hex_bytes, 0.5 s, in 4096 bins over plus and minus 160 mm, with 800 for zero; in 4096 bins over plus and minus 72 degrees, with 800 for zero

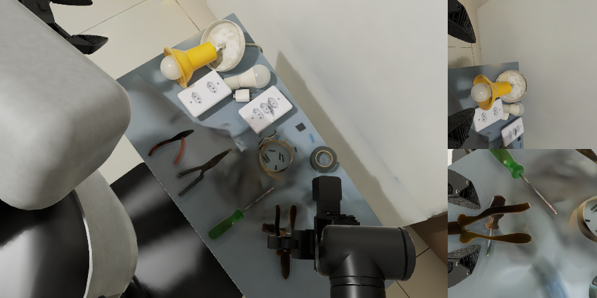R 140 951 77, -25 96 11, 97 25 -1, 54. L -250 727 506, 73 59 33, 42 0 -91, 92. Camera 971, 0 95 30, 100 0 0

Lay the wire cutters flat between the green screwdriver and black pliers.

80A80880380080080073A800800800800800800000
